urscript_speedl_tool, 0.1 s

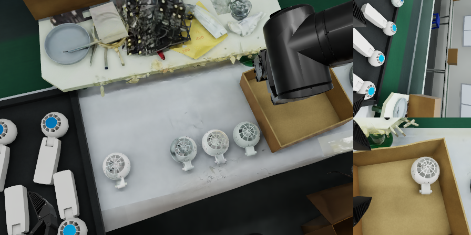R 219 795 350, 13 96 26, 20 24 -95, 70. L -308 689 65, -47 30 83, 87 -2 50, 94. Camera 889, 0 95 31, 100 0 0

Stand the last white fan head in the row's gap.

speedl(in_tool([0.089, -0.040, 0.024, 0.23, -0.01, 0.73]), a=5) # right
rq_move(66) # right
speedl(in_tool([0.000, 0.000, 0.000, 0.00, 0.00, 0.00]), a=5) # left
rq_move(0) # left
